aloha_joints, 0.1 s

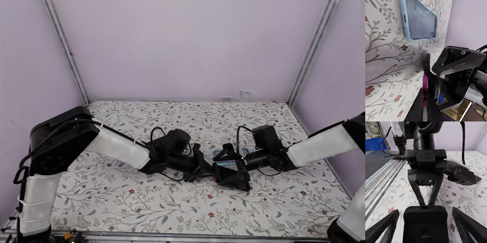R joints 29 98 35 20 -57 -37, 228 -107 83, -6 92 -38, 100 6 -1, 94. L joints -57 120 65 22 25 -76, 229 -87 70, 7 -87 -49, 5 -49 87, 9. Camera -178 3 643, 76 2 -64, 2 -100 -1
[-0.990, 2.093, 1.138, 0.382, 0.429, -1.333, 0.09, 0.509, 1.709, 0.609, 0.346, -0.994, -0.648, 0.99]

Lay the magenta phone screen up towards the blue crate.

[-0.990, 2.093, 1.138, 0.382, 0.429, -1.333, 0.00, 0.504, 1.686, 0.612, 0.316, -0.989, -0.656, 1.00]
